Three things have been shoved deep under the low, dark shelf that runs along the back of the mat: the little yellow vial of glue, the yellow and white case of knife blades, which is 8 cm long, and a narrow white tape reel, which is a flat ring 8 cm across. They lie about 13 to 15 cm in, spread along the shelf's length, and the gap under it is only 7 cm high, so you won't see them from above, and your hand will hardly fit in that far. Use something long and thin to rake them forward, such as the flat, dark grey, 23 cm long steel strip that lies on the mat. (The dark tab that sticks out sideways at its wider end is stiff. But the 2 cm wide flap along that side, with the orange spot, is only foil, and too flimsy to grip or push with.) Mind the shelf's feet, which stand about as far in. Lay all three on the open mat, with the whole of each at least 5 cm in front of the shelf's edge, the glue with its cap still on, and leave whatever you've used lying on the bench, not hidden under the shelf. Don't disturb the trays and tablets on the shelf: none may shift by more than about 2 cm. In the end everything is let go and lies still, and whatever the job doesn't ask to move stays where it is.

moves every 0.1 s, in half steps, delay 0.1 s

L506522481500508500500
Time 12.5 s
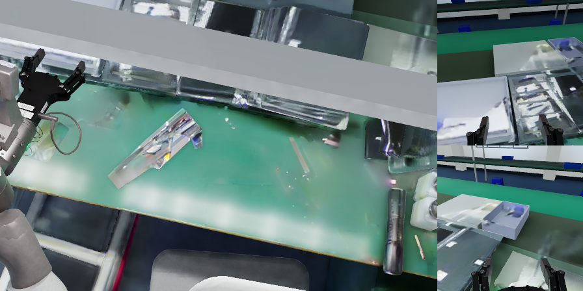C574 R600700337483522596598500518070e597722203 L431704352531527591595501468071e432731226

L512546461498516500500
L507564451496518500500
L507564451496518500500
L507564451496518500500
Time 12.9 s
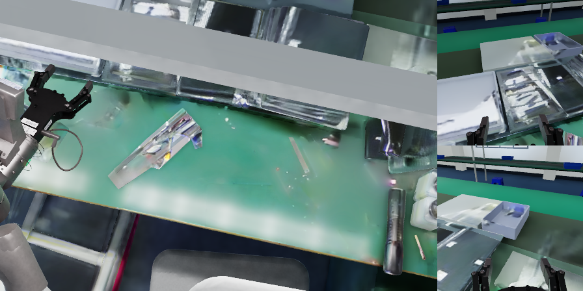C574 R600700337483522596598500518070e597722203 L434711345541527587590502457071e431730218

L509562451496518500500
L509562451496518500500
L509562451496518500500
L509562453496518500500
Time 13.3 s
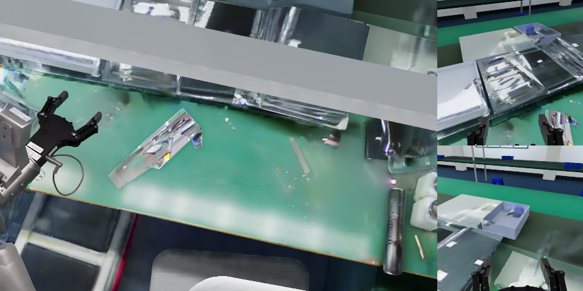C574 R600700337483522596598500518070e597722203 L437723335553528580583502444071e430727208

L509560453496518500500e474476458
L509560451496518500500e464472459
L511564449494520501495
L513566452496518500494
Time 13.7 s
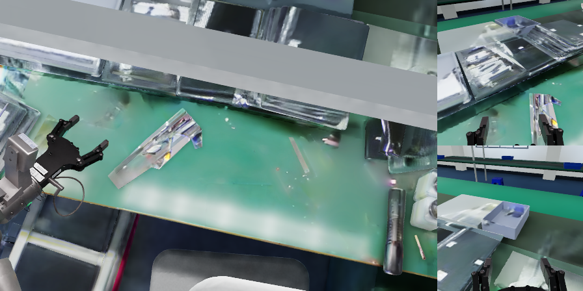C574 R600700337483522596598500518070e597722203 L440734326563529572575502433070e426723201

L512564457498516500500
L510562459496514500500e461470476
L508564465496510500500e457468476
L508570465496508500500
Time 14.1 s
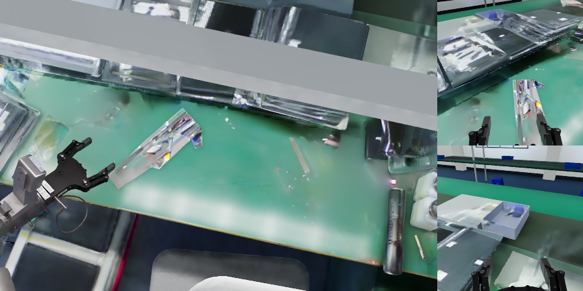C574 R600700337483522596598500518070e597722203 L442745318571530564567502426065e422720197

L507562473496504498500
L503536486e479486494
L503528490e475484494
L503532488
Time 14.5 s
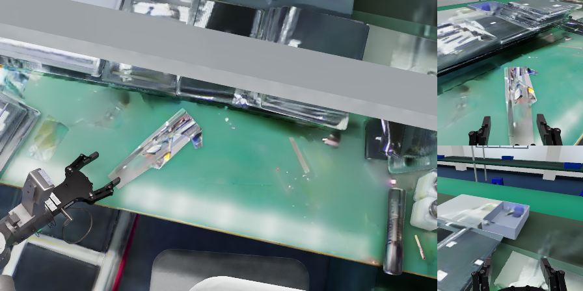C574 R600700337483522596598500518070e597722203 L443755314572530562565500424065e419717195

L503532490
L501524494
L502520496e488494501
L502516496e484492502
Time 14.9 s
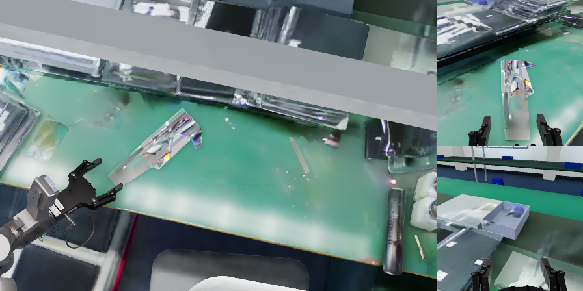C574 R600700337483522596598500518070e597722203 L444760312572531562565500424065e417716195

L501518494
L501518494
L502516496
L500510500
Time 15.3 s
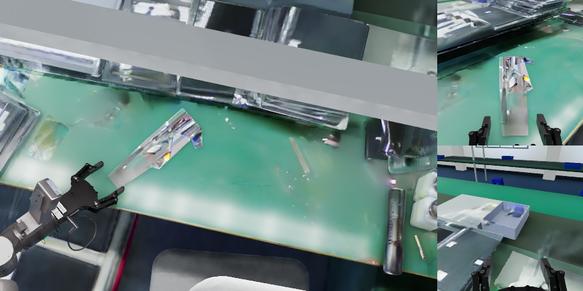C574 R600700337483522596598500518070e597722203 L444763311573531561565500424065e416715195

L500504502
Le490496501
Le490494501
hold
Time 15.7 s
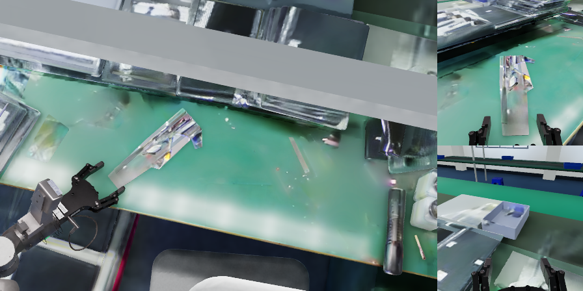C574 R600700337483522596598500518070e597722203 L444764311572531562565500424065e415715195

hold
hold
L504504502
L509508505
L509508505
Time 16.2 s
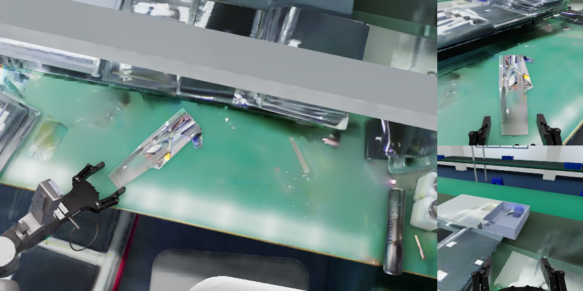C574 R600700337483522596598500518070e597722203 L444765311572531562565500424065e415715195

L509506507
L509508507
L509508507
L507508505
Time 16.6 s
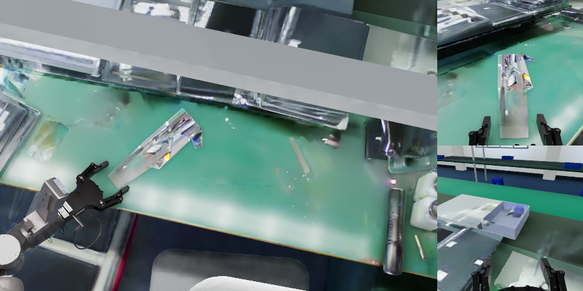C574 R600700337483522596598500518070e597722203 L446766312572531561565500424065e416716196

L505510506
L502512504
L502512502
L500512502
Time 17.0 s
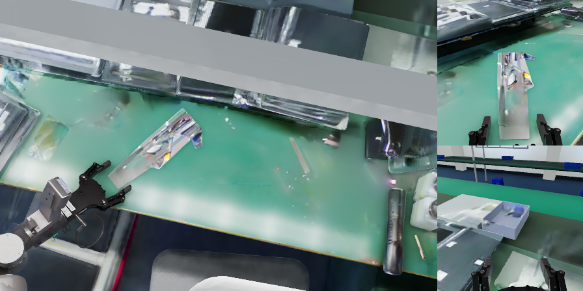C574 R600700337483522596598500518070e597722203 L447768313572531561565500424065e416717197

L500512502
L500512502
L500514500
L500500500
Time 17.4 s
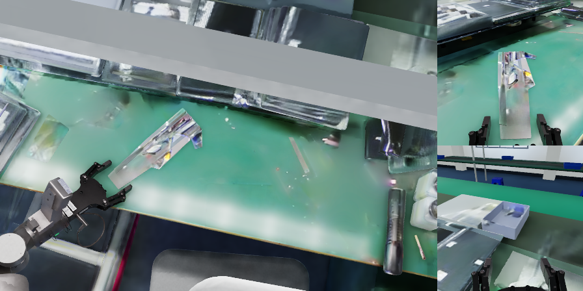C574 R600700337483522596598500518070e597722203 L447770313573530562565501424065e416718198

L500500500500500500500
hold
hold
hold
